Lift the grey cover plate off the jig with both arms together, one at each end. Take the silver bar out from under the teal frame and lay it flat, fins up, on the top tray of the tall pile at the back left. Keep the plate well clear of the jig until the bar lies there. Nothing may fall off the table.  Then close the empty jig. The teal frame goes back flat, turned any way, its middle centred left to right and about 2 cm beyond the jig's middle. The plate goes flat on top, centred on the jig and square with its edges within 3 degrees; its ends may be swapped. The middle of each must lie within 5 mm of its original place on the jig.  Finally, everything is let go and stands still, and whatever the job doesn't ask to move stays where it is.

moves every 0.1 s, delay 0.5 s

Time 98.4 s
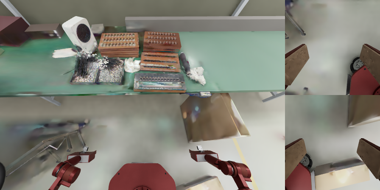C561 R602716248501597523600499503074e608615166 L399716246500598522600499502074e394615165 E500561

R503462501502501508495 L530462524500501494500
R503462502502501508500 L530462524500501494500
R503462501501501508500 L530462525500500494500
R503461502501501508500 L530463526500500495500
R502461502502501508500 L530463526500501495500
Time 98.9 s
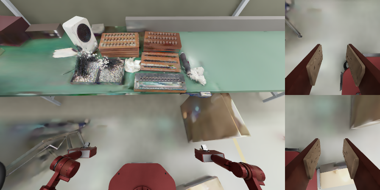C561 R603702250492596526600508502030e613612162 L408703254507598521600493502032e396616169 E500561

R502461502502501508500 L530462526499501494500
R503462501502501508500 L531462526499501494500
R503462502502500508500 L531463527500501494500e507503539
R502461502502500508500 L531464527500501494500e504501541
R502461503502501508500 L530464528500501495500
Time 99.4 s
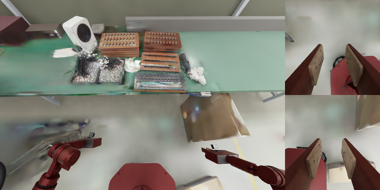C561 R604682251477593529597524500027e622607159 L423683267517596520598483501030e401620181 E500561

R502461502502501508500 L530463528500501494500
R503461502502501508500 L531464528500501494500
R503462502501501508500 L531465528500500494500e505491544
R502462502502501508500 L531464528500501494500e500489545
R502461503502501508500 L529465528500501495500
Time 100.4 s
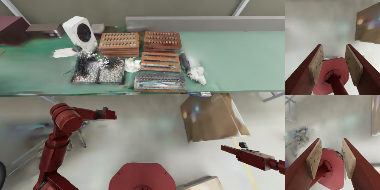C561 R606640253452580536585552499027e637598157 L456645295538591518592462499030e412617224 E500561

R503461503502501507500e515490505 L532466530500501494500e503472537
R503461502502501507500 L533466529500501494500e499470537
R501478501501500504500 L517481517500500497500
R500494501 L504494505
hold
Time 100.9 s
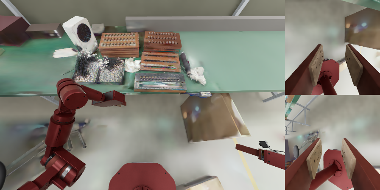C561 R606619254441570540576565500027e643594160 L472628310547587516588453498030e417607244 E500561

hold
hold
hold
R502500500e501498499
R506499501e506492498
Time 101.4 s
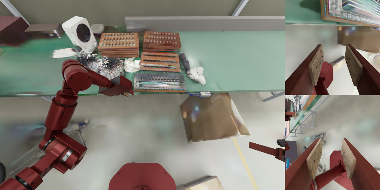C561 R607607255436564542571570501027e648591162 L482617319553583516585447498030e418598256 E500561

R512498502499501498500e515483498
R518496504497501497500e523474499
R522494507497501496500e529465502
R524492510497501495500e532456504
R524490513496501495500e535449509
R523488519496500495500e535443517
R520488525496499494500e533439526
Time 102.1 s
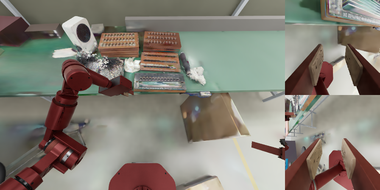C561 R611606256437566541572569500027e652586161 L482617319553583516585447498030e418598256 E500561

R514488530496499494500e530438535
R507489536497498495500e524439544
R498493542497497496500e518442554
R489498545497497497500e512447563
R479503547497497497500e504455569
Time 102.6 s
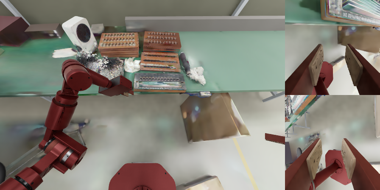C561 R623601264444574538578562494027e669561168 L482617319553583516585447498030e418598256 E500561

R469509548497496498500e496463575
R460513546497495500500e489473577
R452519542497496501500e483484575
R447523538497496502500e478493571
R444525532497496503500e474500566
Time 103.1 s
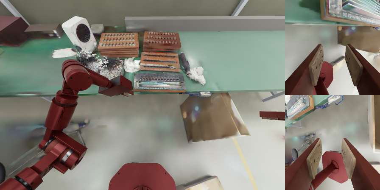C561 R623596285448579532582556494027e678532194 L482617319553583516585447498030e418598256 E500561

R444526525497497503500e473506558
R447526518497497503500e473509550
R452523512497497503500e475511541
R460519508498498502500e479511531
R470514505499499502500e484509521
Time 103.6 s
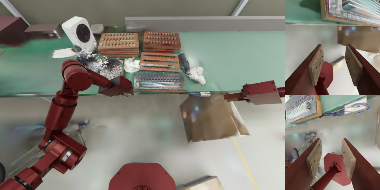C561 R600605308445580525582557497027e671521231 L482617319553583516585447498030e418598256 E500561

R483509502e491505512
R494504500e497502504
hold
hold
hold
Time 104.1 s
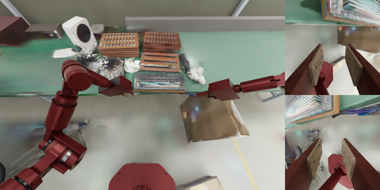C561 R575616316440578519579561498027e659525253 L482617319553583516585447498030e418598255 E500561

hold
B505500500
B510500500
B515500500
B518500500
B518500499
B518500499
B518500500
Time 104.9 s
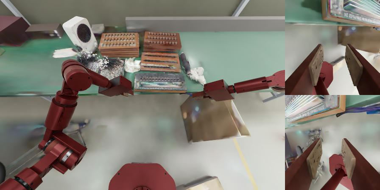C561 R572618316440577519579562498027e657526256 L482617320553583516585447498030e418598256 E500561

B518500500
B518500500
B518500500
B518500500
B518500500
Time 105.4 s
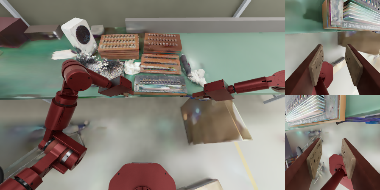C561 R572620315440577519579562497027e657529254 L482620318553583516585447497030e417600255 E500561

B519500500
B519500500
B519500500
B518500500
B518500500
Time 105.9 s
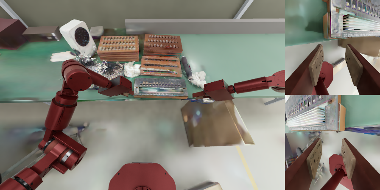C560 R576616315440577519579562497027e660525254 L485615320553583516585447497030e421596256 E500561

B518500500
B518500500
B518500500
B518500500
B518500500
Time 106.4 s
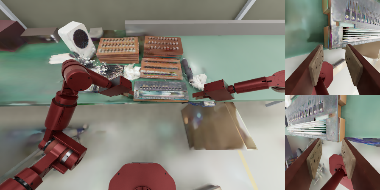C561 R575619313440577520579562496027e659528252 L484618318553583515585447497030e419599255 E500561

B519500500
B519500500
B519500500
B518500500
B518500500
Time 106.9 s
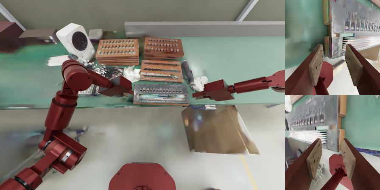C561 R575622316440577519579562498027e659531255 L484622319553583516585447498030e420602255 E500561

B513500500
B509500500
hold
hold
hold
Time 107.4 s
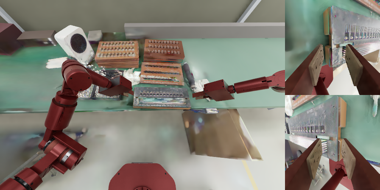C561 R575620314440577519579562497027e660529253 L485620318553583516585447498030e420601254 E500561

hold
hold
R499504501 L504504500
R497507502 L506507500
R496508502 L507507499e490499503
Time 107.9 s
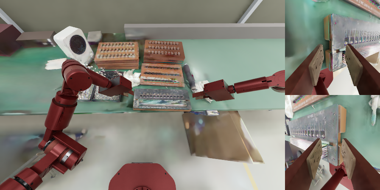C561 R574621313440577519579562497027e659530252 L484621317553583516585447497030e419601254 E500561

R496507502 L506506499e486498505
R496506501 L503506500
R496506500 L504506500
R496505500 L504506500
R497505500 L503505500e489498504
R497504501499499500500 L503504499e486496506
R498504500 L501504500
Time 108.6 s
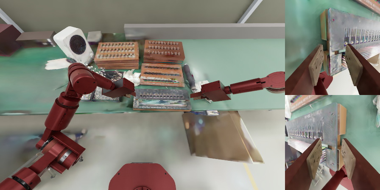C561 R573624314440578519579562497027e657532254 L487624317553583515585447497029e417601254 E500561

R498503500 L502503500
R498503500 L502503500
R498503500 L502503500e492497504
R498503500 L501503500e490496505
R498502500 L500503501
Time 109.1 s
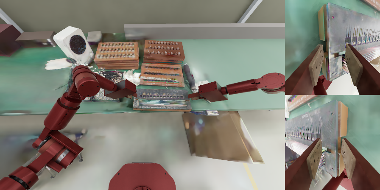C561 R571627315440578519579562497027e656534256 L489626316553583515585447497029e414601255 E500561

R498502500 L501502500
R498502500 L501502500
R498502500 L501502500
R499502500 L501502500e492496504
R499502500 L502503500e491495505
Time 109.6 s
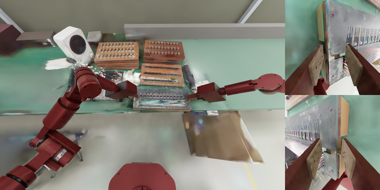C561 R570628314440578518579562497027e655535257 L490628316553583515585447497029e411600256 E500561

R498502501 L500502501
R498502500 L501502500
R499502500 L501502500
R499502500 L501502500
R498502500 L501502500
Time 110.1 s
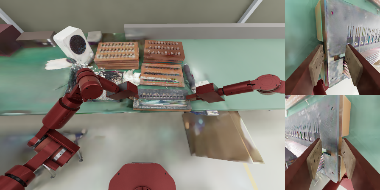C561 R569629314440578518579562497027e655535257 L491629316553583515585447498029e410600256 E500561

Le495497503
Le495497503
hold
hold
hold
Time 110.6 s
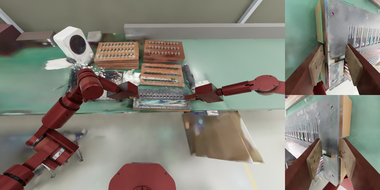C561 R568630314440578518579562497027e654536258 L491630316553583515585447498029e409599257 E500561

R500500500500500500488 L502501500500500500488
R499501499500500500488 L504502499500500500488
R500501499500500500495 L502501499500500500495
hold
hold
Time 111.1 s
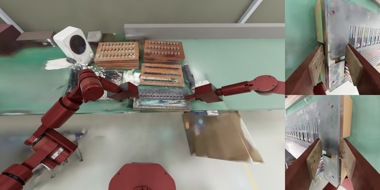C561 R568630314440578518579562497027e654536258 L491630316553584515585447498029e408599257 E500561

hold
R500496500500500500507 L501496500500500500507
R500491500 L501491500
R500484500 L501484500
R500479500 L501479500e496488511
R505479509 L506480510e501481516
R510482518501501500500 L511482521500501500500
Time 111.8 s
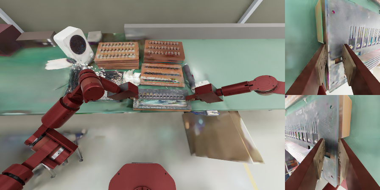C561 R569631314440578518579561497018e654536258 L491630316552584516585447498021e408598258 E500561

R511483520501502501500 L514482524500502499500
R512483520 L514482523
R512483520499502500500 L514481523500502500500
R511483520 L514481524
R511483520 L514481524e513465515
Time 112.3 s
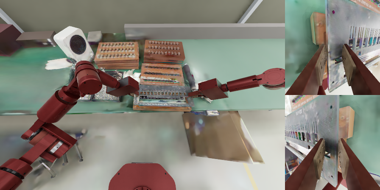C561 R570622317440578518579561497018e655531257 L493622319552584515585448498021e409592263 E500561

R511483519500501500500 L514482523501501499500e514463514
R511483519500502500500 L513481524501502499500
R512483520 L514481523
R506490512 L509488513
R501497503 L504495503
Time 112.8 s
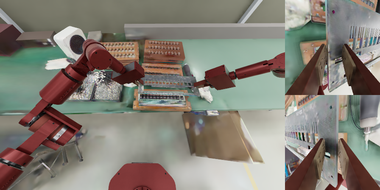C561 R577613328441578520579561495017e654529257 L499614332553584513585447496021e418578271 E500561

hold
hold
hold
B505500500
B510500500
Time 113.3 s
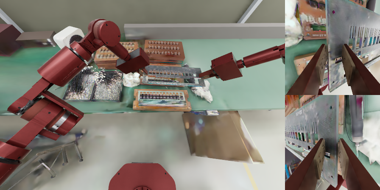C561 R582606336441578521579561494017e652528259 L504606342553584513585447494020e426563275 E500561

B515500500
B518500500
B518500500
B519500500
B518500500
B519500500
B519500500
B519500500
